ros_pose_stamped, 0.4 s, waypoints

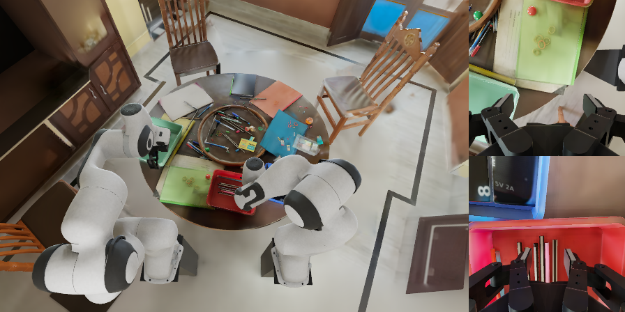R 271 -102 61, 0 1 -100, -98 21 1, 41. L 330 308 309, -1 -2 -100, -100 -2 1, 85. Camera -191 -30 1257, 50 1 -87, 2 -100 1
right_pose: {position: {x: 0.2713, y: -0.1019, z: 0.0605}, orientation: {x: -0.627, y: 0.779, z: 0.007, w: 0.003}}
right_gripper: {position: 0.0412}
left_pose: {position: {x: 0.3297, y: 0.3077, z: 0.3093}, orientation: {x: 0.713, y: -0.701, z: 0.004, w: 0.014}}
left_gripper: {position: 0.0849}

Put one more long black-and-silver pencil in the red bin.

right_pose: {position: {x: 0.2672, y: -0.1058, z: 0.0950}, orientation: {x: -0.638, y: 0.770, z: 0.000, w: 0.004}}
right_gripper: {position: 0.0446}
